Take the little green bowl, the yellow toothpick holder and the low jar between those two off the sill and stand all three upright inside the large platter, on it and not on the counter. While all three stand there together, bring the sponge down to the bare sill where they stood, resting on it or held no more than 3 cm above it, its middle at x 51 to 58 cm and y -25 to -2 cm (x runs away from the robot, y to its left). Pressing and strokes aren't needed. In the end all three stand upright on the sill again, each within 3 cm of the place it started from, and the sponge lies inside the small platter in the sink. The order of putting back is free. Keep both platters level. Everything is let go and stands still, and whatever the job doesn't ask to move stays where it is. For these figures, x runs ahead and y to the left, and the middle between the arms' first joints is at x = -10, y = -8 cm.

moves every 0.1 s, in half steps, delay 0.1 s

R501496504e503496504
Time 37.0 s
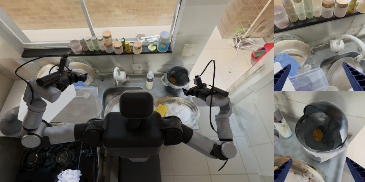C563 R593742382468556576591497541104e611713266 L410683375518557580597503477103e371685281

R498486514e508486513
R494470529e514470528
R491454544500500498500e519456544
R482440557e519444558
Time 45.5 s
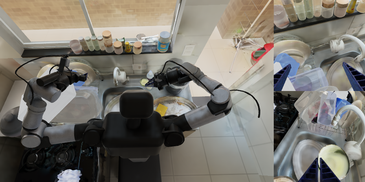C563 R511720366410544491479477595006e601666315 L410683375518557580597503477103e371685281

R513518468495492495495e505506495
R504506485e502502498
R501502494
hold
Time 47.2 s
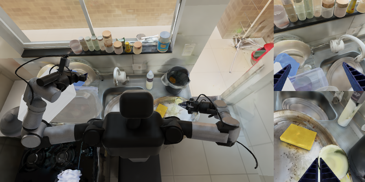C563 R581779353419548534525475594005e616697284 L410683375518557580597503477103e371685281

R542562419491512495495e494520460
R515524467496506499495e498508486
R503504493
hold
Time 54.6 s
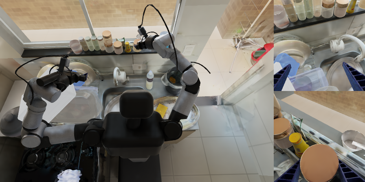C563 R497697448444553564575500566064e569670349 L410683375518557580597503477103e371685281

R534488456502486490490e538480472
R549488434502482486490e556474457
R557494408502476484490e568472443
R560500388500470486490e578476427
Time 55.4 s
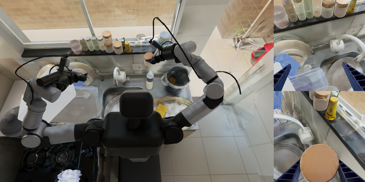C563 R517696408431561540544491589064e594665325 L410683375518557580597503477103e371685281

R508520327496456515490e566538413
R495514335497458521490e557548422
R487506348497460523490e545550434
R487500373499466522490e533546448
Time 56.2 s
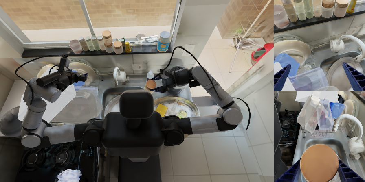C563 R516698356409542501499497600064e612679301 L410683375518557580597503477103e371685281

hold
hold
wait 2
R505504503e500502500
R514516514500502500490e502506498
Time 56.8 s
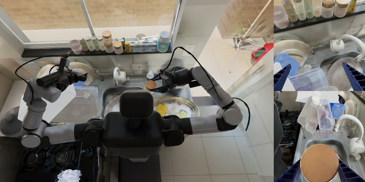C563 R516699356409542500499497600064e612680300 L410683375518557580597503477103e371685281

R531534530502504500490e505512495
R548556539504506499490e507516493
R565576543504508499490e508522489
R577598541502508498490e508524489
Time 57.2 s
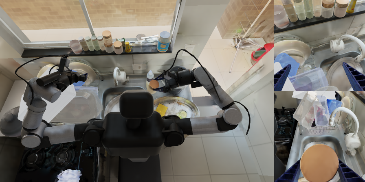C563 R522705361409542503501495600064e613681300 L410683375518557580597503477103e371685281

R586616531499508496490e508526489
R592630516499508494490e510530484
R594642496497506492490e509532482
R593650474495504491490e507532481
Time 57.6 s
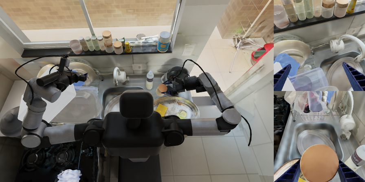C563 R541732367411545508505492600064e615688296 L410683375518557580597503477103e371685281

R588650454495500491490e507532481
R579646433493498493490e505530481
R566634419493496493490e503528479
R555618411491494493490e503526479
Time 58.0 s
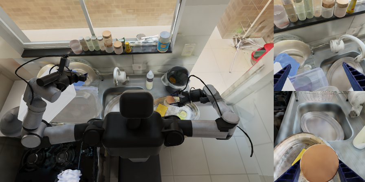C563 R559763356414550506503494600064e616694292 L410683375518557580597503477103e371685281

R543598412491494495490e501522482
R533578422493494497490e502518486
R525556436494496499490e500512488
R514532459e501506494
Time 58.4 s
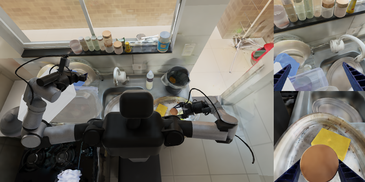C563 R567781339415553500499498600064e617699289 L410683375518557580597503477103e371685281

R505512483e500502498
R502502498
hold
hold
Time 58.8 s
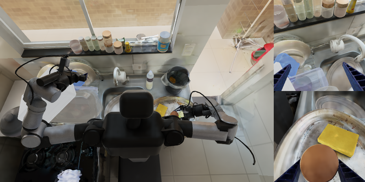C563 R568784336415553499498499600064e617700288 L410683375518557580597503477103e371685281

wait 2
R500510498
R500520498
R502520498
R502514500
R502508500498498498517
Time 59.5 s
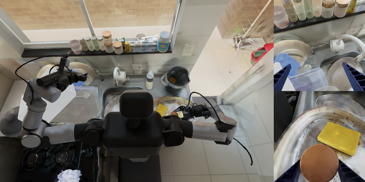C563 R568787336415553499498499600064e617702288 L410683375518557580597503477103e371685281

R500502500498498498517
R500500500500500500512
hold
hold
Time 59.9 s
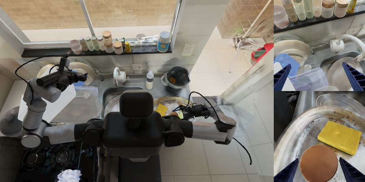C563 R568788336415553498498500600079e617702288 L410683375518557580597503477103e371685281

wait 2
R506468501
R512436500
R484436517
R455448533500502500500e494458513
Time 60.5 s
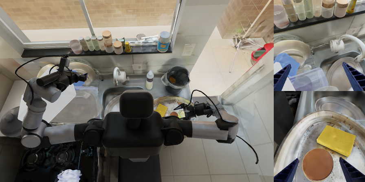C563 R568780337415553499499500600079e616695289 L410683375518557580597503477103e371685281

R435444550501508504500e496478499
R429440553499512504500
R428438558503512504500
R428438560503512504500
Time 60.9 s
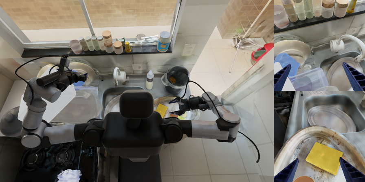C563 R558769346414552504505501600079e616691290 L410683375518557580597503477103e371685281

R428440560503514504467
R429438562503512504467
R429438562503512504479
R429438564503512504500
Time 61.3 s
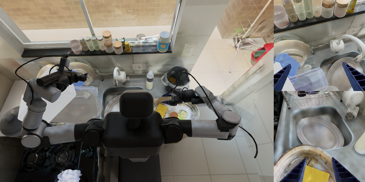C563 R541755362414549516518500598049e615688293 L410683375518557580597503477103e371685281

R431438563503512504500
R433440565503512504500
R433440565503512504500
R435440565501512504500
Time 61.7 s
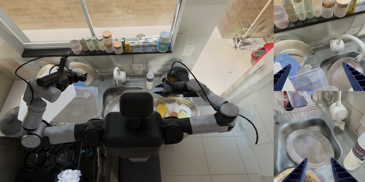C563 R529744374415547524527500596046e613683301 L410683375518557580597503477103e371685281

R437438566503512504500
R440438572502514502500
R442438574502514502500
R445436575503514504500
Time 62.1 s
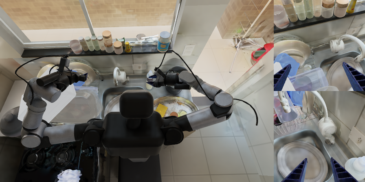C563 R514730391417544534538501592046e605672314 L410683375518557580597503477103e371685281

R449436577503514504500
R451436578504514501500
R456434582504514501500
R458432583505514503500
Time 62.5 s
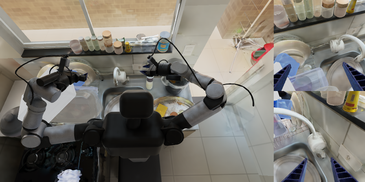C563 R503717407420542543548500588046e595664324 L410683375518557580597503477103e371685281

R461434587505516503500
R461438587503514504500
R465450576502512502500
R472466565502510502500
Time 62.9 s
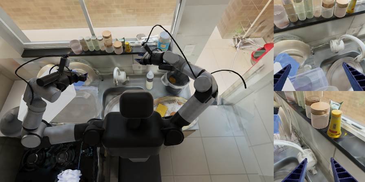C563 R494704424424539552557500582046e582658332 L410683375518557580597503477103e371685281

R474474557502510502500
R484484539500506502500
R487490532
R487494532500502500500
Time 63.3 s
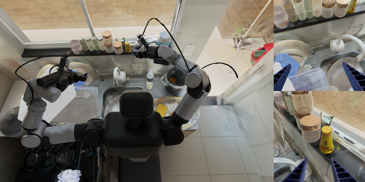C563 R490699434427538556561500579046e573657337 L410683375518557580597503477103e371685281

R484494529
R488494524
R491496520500502500500
R494498515
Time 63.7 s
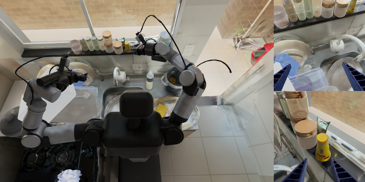C563 R487698440427538557562500579046e567658341 L410683375518557580597503477103e371685281

R496500513
R496500511
R493498509
R495498509
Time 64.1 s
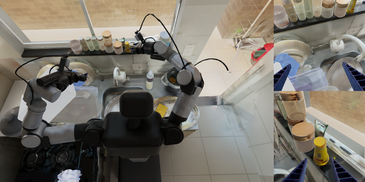C563 R486698442428538558562499578046e565659343 L410683375518557580597503477103e371685281

R495498509500502502500
R497498507
hold
hold
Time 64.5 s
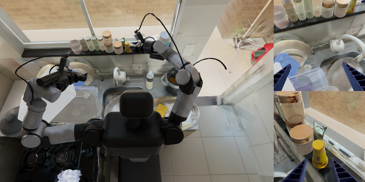C563 R485697444428537558563499578046e563660344 L410683375518557580597503477103e371685281

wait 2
R480512515
R464520528
R463522526
R483510519
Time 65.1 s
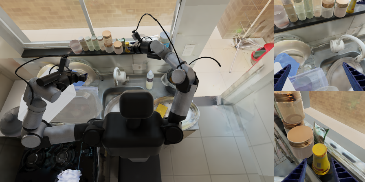C563 R480700447428537558563500578046e559662347 L410683375518557580597503477103e371685281

R488506512
R488506512
R491504507500500500477
R499500504500500500477
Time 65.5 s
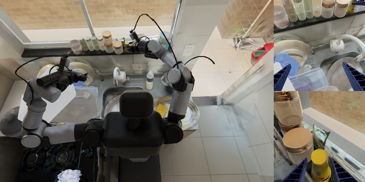C563 R477702450428537558563500578041e555665349 L410683375518557580597503477103e371685281

R500498502500500500487
R500500500500500500491
R502500500500500500491
R502500500500500500491
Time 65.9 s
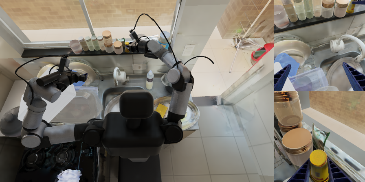C563 R477702450428537558563500578032e555665349 L410683375518557580597503477103e371685281

R500478500
R500454500
R500462502
R502486502
hold
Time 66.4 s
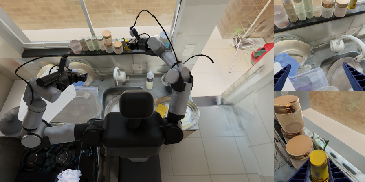C563 R477696450428537558563500578032e554663348 L410683375518557580597503477103e371685281

hold
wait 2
R510498497500500498490e504496497
R539494490501498492490e521488489
R580488480502494488490e543478477
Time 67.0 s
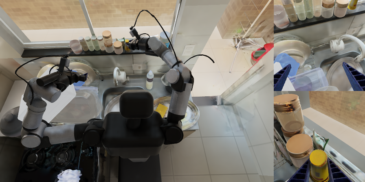C563 R479696449428538558562499578032e555662347 L410683375518557580597503477103e371685281

R614484464502492486490e563470462
R639486444498490484490e579468449
R650492420496486486490e592474437
R652502398493482491490e600484426
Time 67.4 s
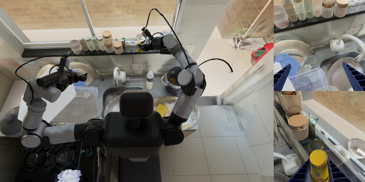C563 R504693439428546552556493583032e569657339 L410683375518557580597503477103e371685281

R642516373490478498490e603500419
R622522358489472506490e603516417
R593530344490468514490e595532421
R569530342491466520490e587544424
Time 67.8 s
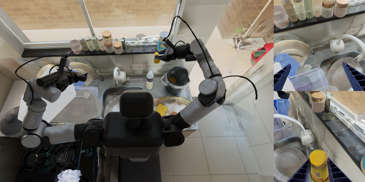C563 R532696412420549534539499592032e590658323 L410683375518557580597503477103e371685281

R543528346491462524490e573554436
R523520361496464527490e559556448
R510516383498468525490e546552459
R503510413499474520490e532544473
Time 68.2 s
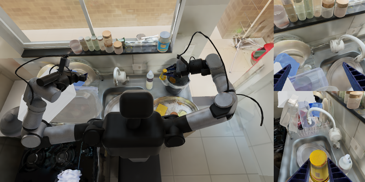C563 R540702381407535509513507599032e605668310 L410683375518557580597503477103e371685281

R500504449500486512490e518526485
R501502480501494504490e507510493
R499498496
hold
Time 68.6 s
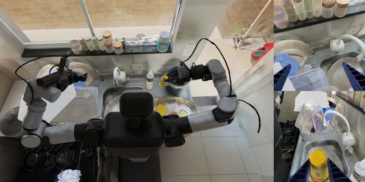C563 R541702371404528500502508600032e609674306 L410683375518557580597503477103e371685281

hold
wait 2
R517516507502506502490e507514493
R562562525508518501490e522540483
R613628537512530498490e534574471
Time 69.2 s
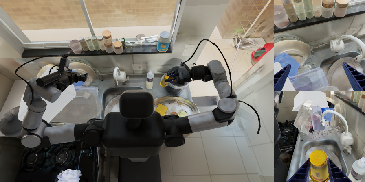C563 R544706373404527504505506600032e610677305 L410683375518557580597503477103e371685281

R642688527509536495490e533594463
R640742491502534490490e530618455
R606760451498526490490e517626455
R565750421493516491490e504614459
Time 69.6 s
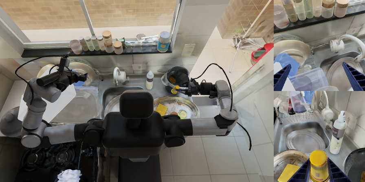C563 R571748374409532527528497596032e616697297 L410683375518557580597503477103e371685281

R526702417491506491490e495592468
R503624441493502495490e495556479
R499546478e497520490
R501510496
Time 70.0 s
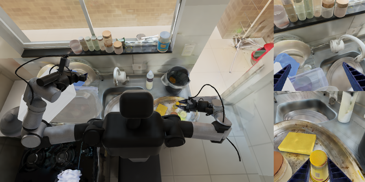C563 R576782361412537530532500595032e616713291 L410683375518557580597503477103e371685281

hold
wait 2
R498510502
R498520502
R498520500
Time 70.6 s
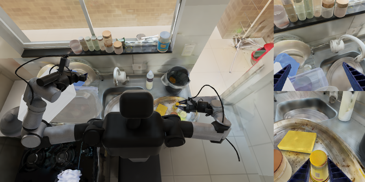C563 R576784360412537530532500595032e616715291 L410683375518557580597503477103e371685281

R498514500
R500506500500500500514
R500502500500500500514
R500500500500500500510
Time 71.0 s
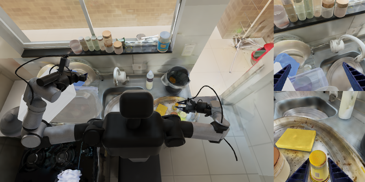C563 R576787360412537530532500595040e615717292 L410683375518557580597503477103e371685281

hold
hold
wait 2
R523478490
R548456483
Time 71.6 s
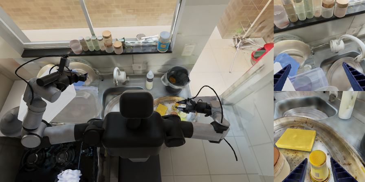C563 R576787360412537530532500595045e615717292 L410683375518557580597503477103e371685281

R537472490
R512494498
hold
hold
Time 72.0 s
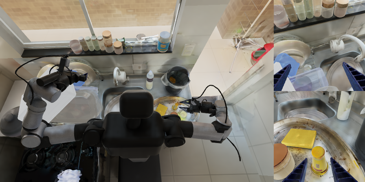C563 R582781358412537530532500595045e616713292 L410683375518557580597503477103e371685281

R488492502502492498500e501494506
R458470504507472493500e502478524
R426444503514448486500e503454544
R412428493521430477500e500430555
R417424474523422468500e496414551
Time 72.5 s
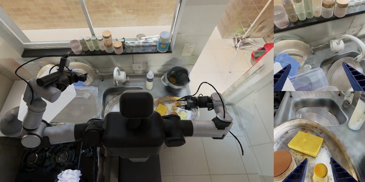C563 R575776359410542514513494599045e616708296 L410683375518557580597503477103e371685281

R439428457524422462500e489404536
R466440447522428460500e483406521
R488454449520438460500e481416507
R502468459517454467500e483434495
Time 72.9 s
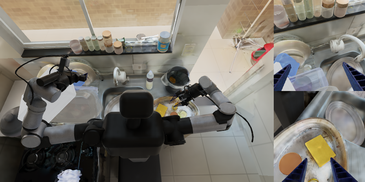C563 R563762351428566477456483588045e614689304 L410683375518557580597503477103e371685281

R506480475511474480500e489460492
R502492490503490493500e495486495
hold
hold
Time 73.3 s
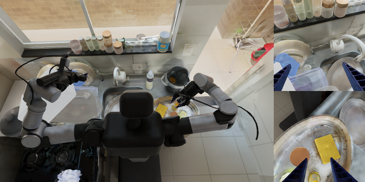C563 R563757345446578469435484574045e612680304 L410683375518557580597503477103e371685281

hold
hold
R500508502e500504502
R497530507500498498500e506526513
R486556516500494498500e507554531
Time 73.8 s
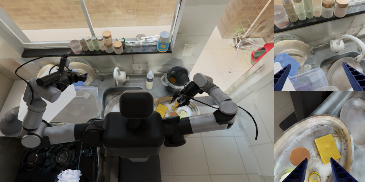C563 R563759345446578468435485574045e612683305 L410683375518557580597503477103e371685281

R473576522498488498500e502572552
R462588526497482494500e491576574
R454592529498474486500e475570589
R452584532501470482500e460556595
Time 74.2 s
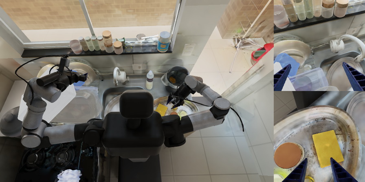C563 R558776350454580462426490567045e611696316 L410683375518557580597503477103e371685281

R456568531505470481500e453538586
R468552527505474481500e456522569
R483530519504482487500e469510545
R495510509501494496500e488502516
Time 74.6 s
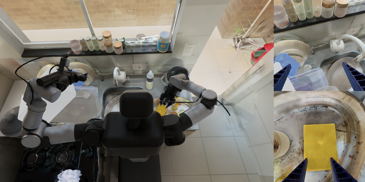C563 R550789356473586457414499551045e603704332 L410683375518557580597503477103e371685281

hold
hold
hold
hold
R495508495500500500540
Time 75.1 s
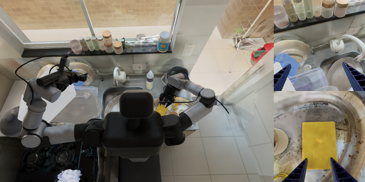C563 R550790357475586457413500550045e602704334 L410683375518557580597503477103e371685281

R493516491500500500540
R494518489500500500538
R497514490500500500519e497490505
R497514492500500500507e497486507
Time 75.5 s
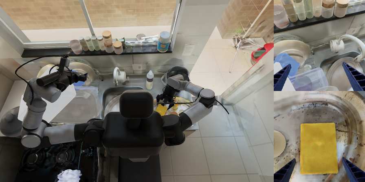C563 R549793355474586457413499550093e602705334 L410683375518557580597503477103e371685281

R497512494
R494520489
R492526485
R493526483
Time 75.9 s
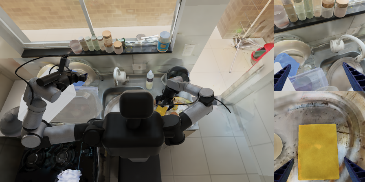C563 R548796354474587457413499550096e601704335 L410683375518557580597503477103e371685281

R494522487
R497512492500500500470e495496505
R499504496500500500470e497492505
R500498500500498498482
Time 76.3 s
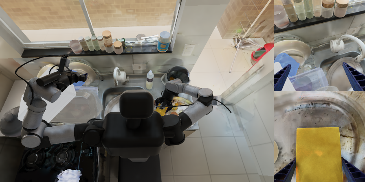C563 R547800351474586457413499550084e601705335 L410683375518557580597503477103e371685281

R500500500500498500495
R500500502500500500495
R502500502500502500495
R500478500500500500505
